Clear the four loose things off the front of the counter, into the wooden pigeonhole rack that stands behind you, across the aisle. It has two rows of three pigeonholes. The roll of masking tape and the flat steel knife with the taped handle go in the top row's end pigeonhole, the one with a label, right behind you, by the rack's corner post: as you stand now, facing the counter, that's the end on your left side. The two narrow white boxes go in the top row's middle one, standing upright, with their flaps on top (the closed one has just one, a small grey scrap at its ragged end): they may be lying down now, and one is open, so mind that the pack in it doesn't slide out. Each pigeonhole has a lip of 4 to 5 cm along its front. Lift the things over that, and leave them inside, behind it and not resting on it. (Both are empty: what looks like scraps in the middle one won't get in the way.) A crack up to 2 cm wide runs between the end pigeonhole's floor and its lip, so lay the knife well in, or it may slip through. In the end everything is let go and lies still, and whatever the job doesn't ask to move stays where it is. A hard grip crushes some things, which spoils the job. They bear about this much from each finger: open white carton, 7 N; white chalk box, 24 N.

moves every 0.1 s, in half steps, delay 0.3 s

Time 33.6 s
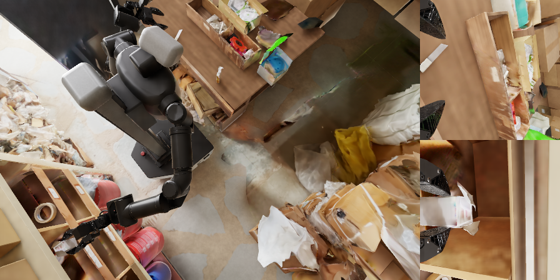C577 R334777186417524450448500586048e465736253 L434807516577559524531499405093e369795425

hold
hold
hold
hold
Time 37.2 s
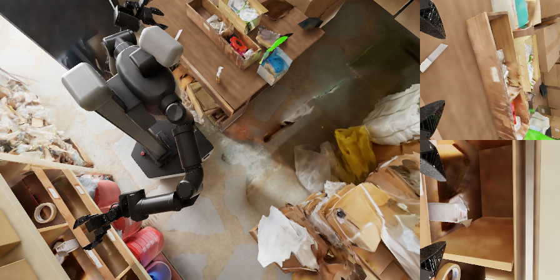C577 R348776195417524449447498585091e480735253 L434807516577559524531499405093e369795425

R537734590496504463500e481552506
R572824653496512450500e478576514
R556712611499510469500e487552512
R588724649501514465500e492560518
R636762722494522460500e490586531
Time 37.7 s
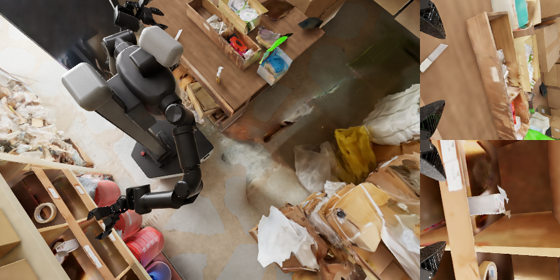C577 R353806206422535448449512585091e478741254 L434807516577559524531499405093e369795425

R618718692503520465500e494568527
R640676708506522471500e505566533
R675662765503530476500e507584547
R652636718513526475500e509562537
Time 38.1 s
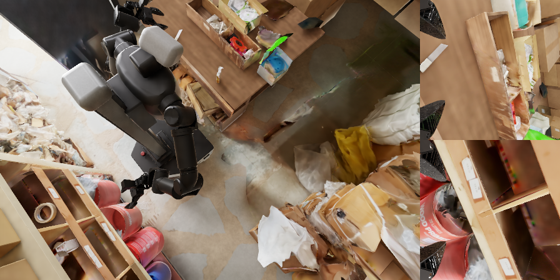C577 R373854240428554456464525590091e476756259 L434807516577559524531499405093e369795425

R646584697514522482500e514550536
R652552715513524491500e514558546
R631548670515518487500e515542535
R594520614510510491500e513526526
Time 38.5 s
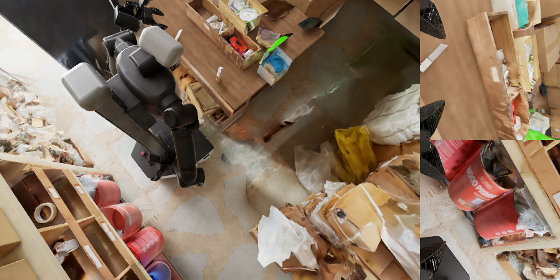C577 R401881282430565470484527595091e477768266 L434807516577559524531499405093e369795425

R562504587509508498500e507522520
R550506562509506495500e506512513
R513502512
hold
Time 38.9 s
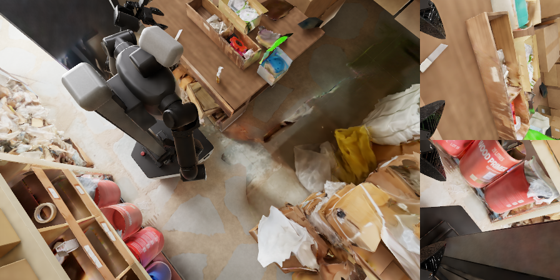C577 R423887313431570483496520598091e479776272 L434807516577559524531499405093e369795425

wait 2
R500498545506512500500e491506505
R513488665520544501500e473522518
R552462808539584505500e451540538
R547468718530558503500e464530529
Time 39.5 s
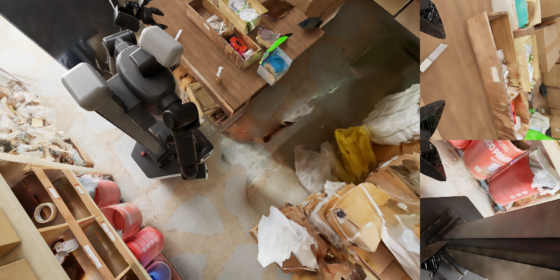C577 R427888319431572487499517599091e479778274 L434807516577559524531499405093e369795425

R601436745532572503500e457532539
R689380835547616514500e431544564
R645400732538578509500e452532548
R684394671532578512500e455526551
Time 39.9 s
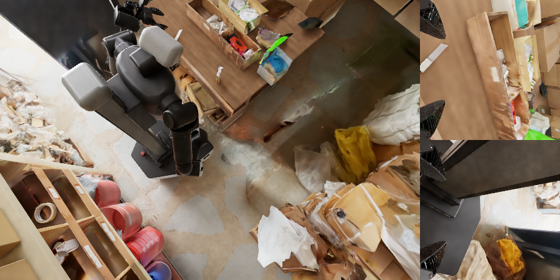C577 R433883359432569526536500593091e473782278 L434807516577559524531499405093e369795425

R763356678540612524500e434530573
R686392610529572514500e457520551
R662418546522560515500e465512545
R682420530523570523500e457512551
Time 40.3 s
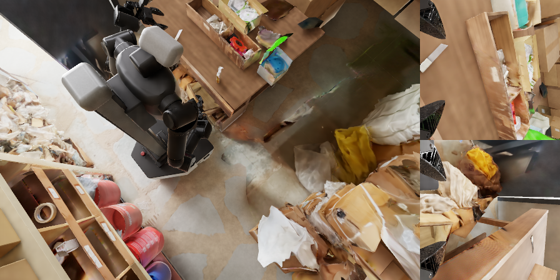C577 R474858416472545585592488537091e460790290 L434807516577559524531499405093e369795425

R639432515519552515500e468508542
R557474500508520506500e488502516
R513494499
hold
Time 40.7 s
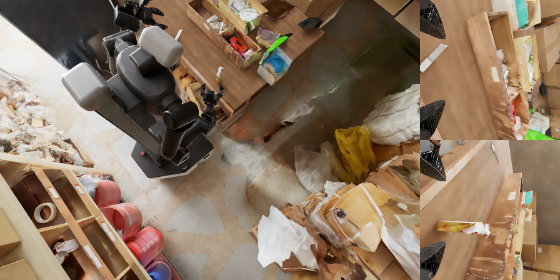C577 R510839428512528595599499488091e451793301 L434807516577559524531499405093e369795425

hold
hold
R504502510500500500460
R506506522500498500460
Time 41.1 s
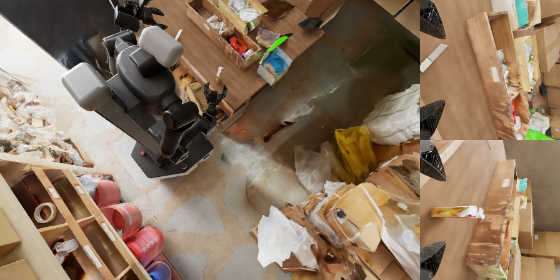C577 R514837428517526595598500482091e450794303 L434807516577559524531499405093e369795425

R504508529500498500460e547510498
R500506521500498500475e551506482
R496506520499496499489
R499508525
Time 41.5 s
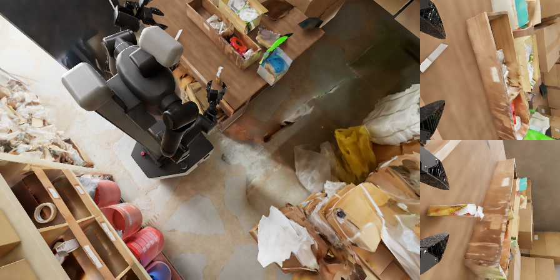C577 R516838431517525595598501482061e452795305 L434807516577559524531499405093e369795425

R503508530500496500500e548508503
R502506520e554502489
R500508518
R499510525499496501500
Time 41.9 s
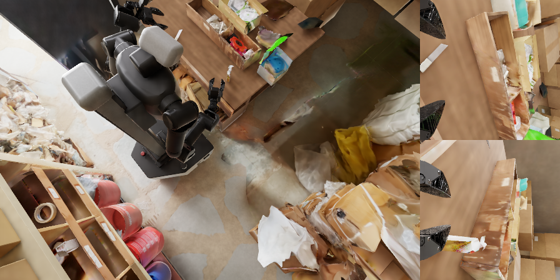C577 R516839434516525595599500484044e458796304 L434807516577559524531499405093e369795425

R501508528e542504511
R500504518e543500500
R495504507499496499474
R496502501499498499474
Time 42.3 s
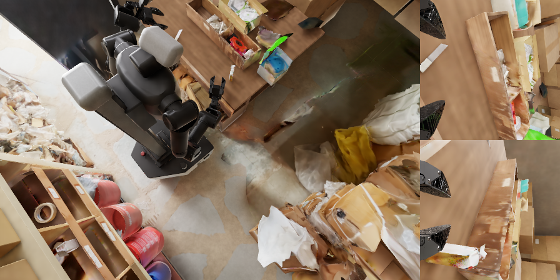C577 R517840440514526596599501485044e467797305 L434807516577559524531499405093e369795425

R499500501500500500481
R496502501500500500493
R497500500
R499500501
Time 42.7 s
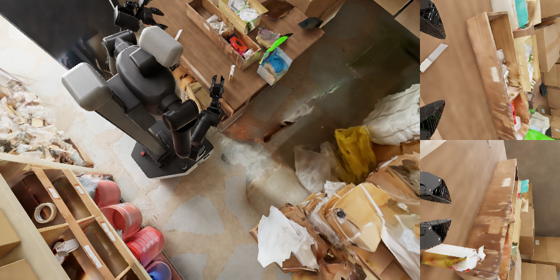C577 R517841441513526596599500486022e472797305 L434807516577559524531499405093e369795425

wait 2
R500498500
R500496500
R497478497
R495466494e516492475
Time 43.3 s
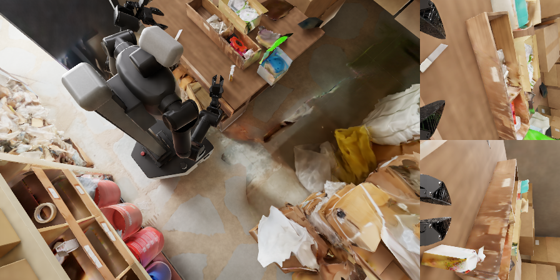C577 R517841441513526596599500486018e472797304 L434807516577559524531499405093e369795425

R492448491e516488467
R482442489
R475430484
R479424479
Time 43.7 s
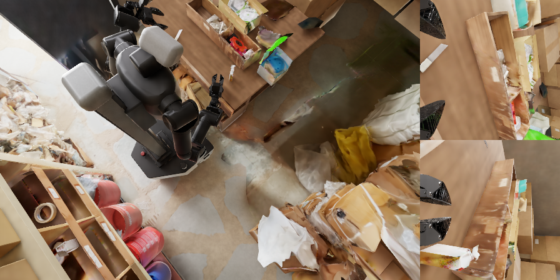C577 R517836440514526596599500486018e473796301 L434807516577559524531499405093e369795425

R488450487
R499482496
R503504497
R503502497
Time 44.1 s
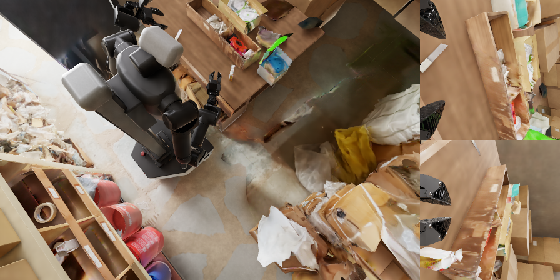C577 R512823438513526596599500486018e472793295 L434807516577559524531499405093e369795425

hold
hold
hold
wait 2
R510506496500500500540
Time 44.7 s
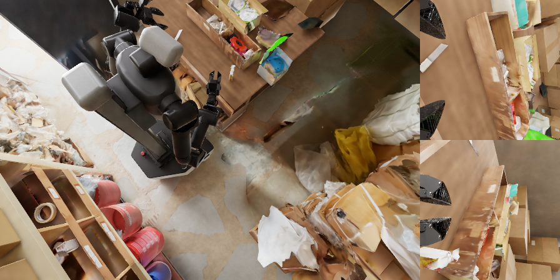C577 R512822437513526596599500486018e472793295 L434807516577559524531499405093e369795425

R520512495500500500540
R527516494500500500530
R526512496500500500512
R527514494
R519506497
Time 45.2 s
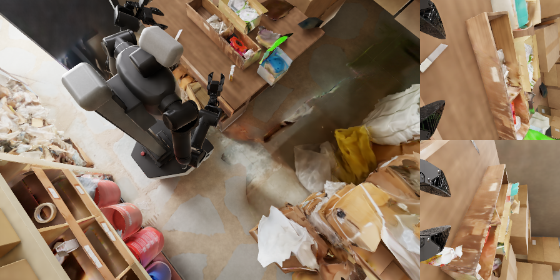C577 R515824436513526596599501486050e473793295 L434807516577559524531499405093e369795425

R519508497
R521510497
R527514494
R526514496
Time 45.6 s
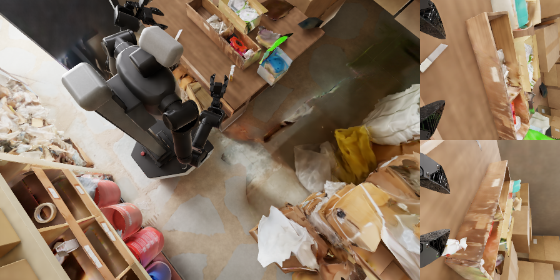C577 R519826435513526596599501486057e475793295 L434807516577559524531499405093e369795425

R526512496
R519508497
R520508498
R521510497501498499500
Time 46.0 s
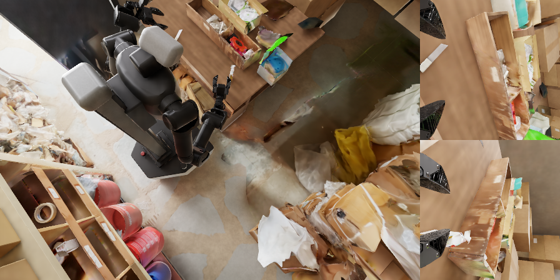C577 R523829434513526596599501486057e476793296 L434807516577559524531499405093e369795425

R526512496
R529514496
R527512497
R519508497
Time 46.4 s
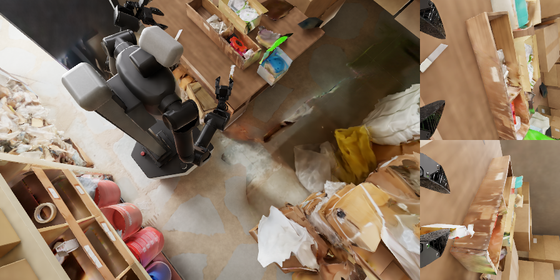C577 R528831433513526596599500487057e478794297 L434807516577559524531499405093e369795425

R517508501
R521510503
R525512504
R522510504
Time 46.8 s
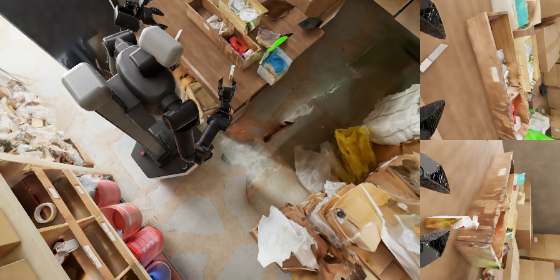C577 R532834432513526596599500487057e481794298 L434807516577559524531499405093e369795425

R519510512
R517510519
R513510521
R506508524
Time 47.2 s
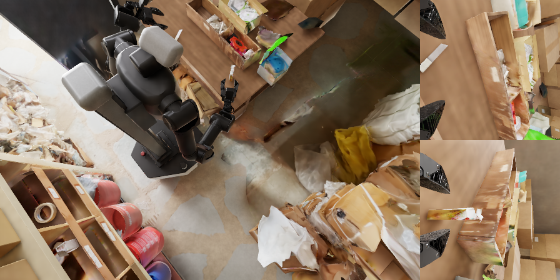C577 R536837433513526596599500487057e483795301 L434807516577559524531499405093e369795425

R500506530
R498504534
R500502521
R500502521500498500490
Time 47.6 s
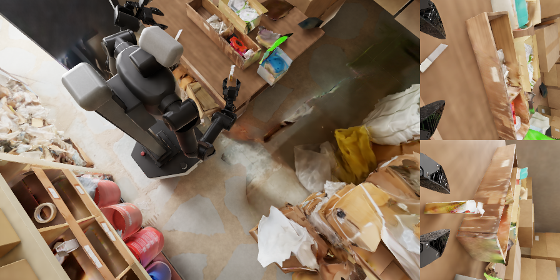C577 R539839436513526596599500486057e485796305 L434807516577559524531499405093e369795425

R500506527500498500490
R500506533500498500492
R497502521
R498498510500498500469e513498502
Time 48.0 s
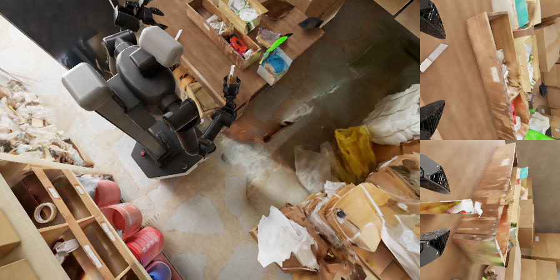C577 R540840441513526596599500487053e486797309 L434807516577559524531499405093e369795425

R496500504500498500470e511496498
R497500503499500499478
R497502503500500500492
R497500503500500500494
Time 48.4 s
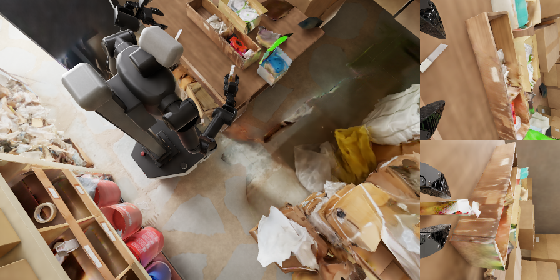C577 R540841444512526596599501487033e487797312 L434807516577559524531499405093e369795425

R499500501500500500494
R499500501500500500495
R499498501500500500505
R499496501
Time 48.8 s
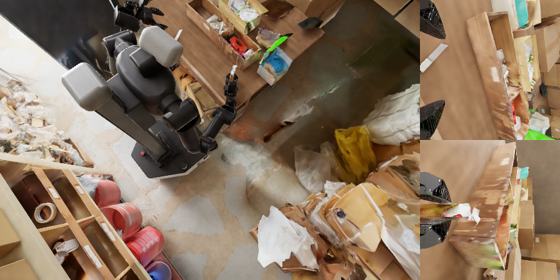C577 R540841444512526596599500487023e488797312 L434807516577559524531499405093e369795425

R496480498
R495464497
R492444491
R491434487
R485424484
R483418481
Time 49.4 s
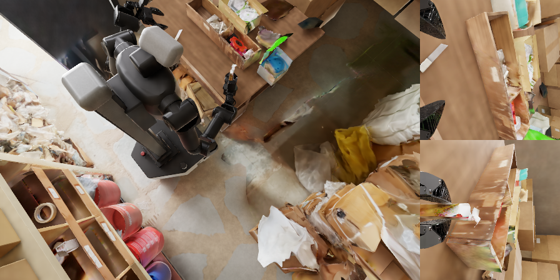C577 R538837444512527596599501488023e488796309 L434807516577559524531499405093e369795425

R491448487
R500478494
R503496497
R504494499
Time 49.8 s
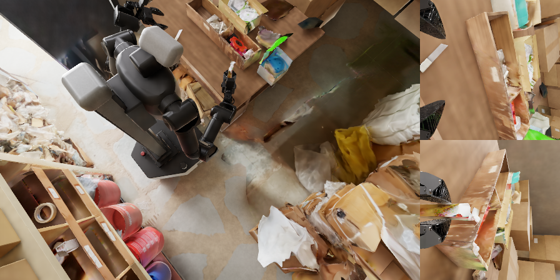C577 R535825441512527596599501488023e487794303 L434807516577559524531499405093e369795425

R504494499
R504496499
R504496499
R501496499
hold
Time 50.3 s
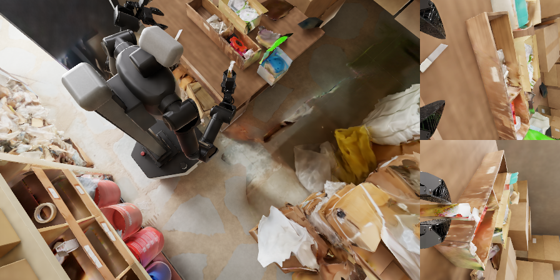C577 R535823440512526596599501488023e486794302 L434807516577559524531499405093e369795425

hold
hold
hold
R484500501499492496500e504498496
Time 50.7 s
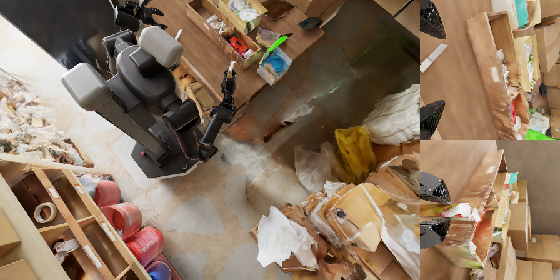C577 R535822440512526596599501487023e487794301 L434807516577559524531499405093e369795425

R438502502498474486500e518490484
R368514497494450473500e533478468
R299536470489424464500e546466456
R248566419484404461500e556452445
R226598346478390461500e560440441
R334568386484434479500e535462464
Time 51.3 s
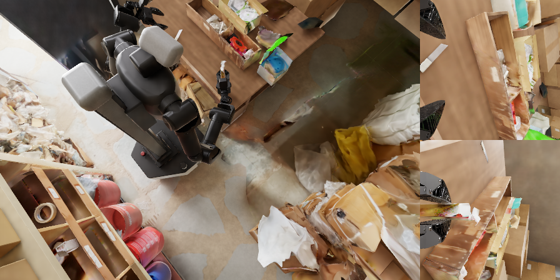C577 R516824439491528596598486514023e491791297 L434807516577559524531499405093e369795425

R348576338478430482500e535456464
R309594226472394474500e549432453
R373568297478430487500e532452466
R412550281476436492500e527452470
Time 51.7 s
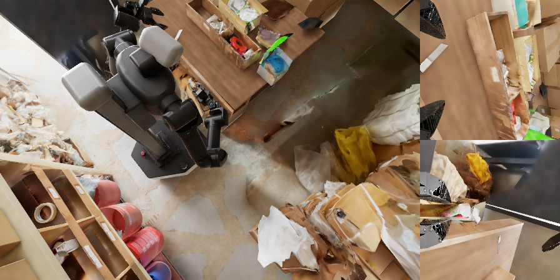C577 R472838414445546570565471570023e501781287 L434807516577559524531499405093e369795425

R413546195470412487500e536432465
R446530286475444493500e524454476
R472504321480454499500e517462483
R485496299479446497500e519456483
